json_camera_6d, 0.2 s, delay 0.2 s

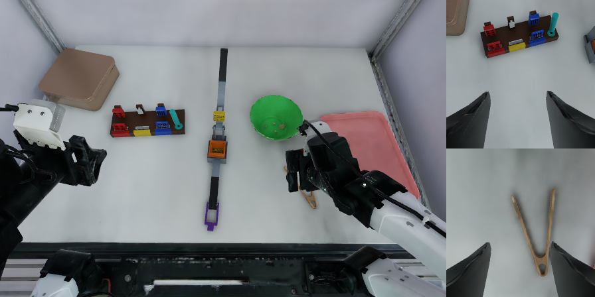R 204 63 673, -11 -21 97, 98 -18 8, 60. L -273 0 516, 17 -61 77, 98 18 -7, 61. Camera 715, 2 -44 -90
{"right": {"position": [0.204, 0.063, 0.673], "rotation": [-0.159, -0.960, -0.231, 0.981, -0.181, 0.076], "gripper": 0.060}, "left": {"position": [-0.273, 0.000, 0.516], "rotation": [0.097, -0.770, -0.630, 0.981, 0.183, -0.072], "gripper": 0.061}}

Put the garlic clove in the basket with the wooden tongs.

{"right": {"position": [0.231, 0.089, 0.678], "rotation": [-0.213, -0.933, -0.288, 0.955, -0.261, 0.139], "gripper": 0.061}, "left": {"position": [-0.273, 0.000, 0.516], "rotation": [0.097, -0.769, -0.632, 0.981, 0.183, -0.072], "gripper": 0.061}}
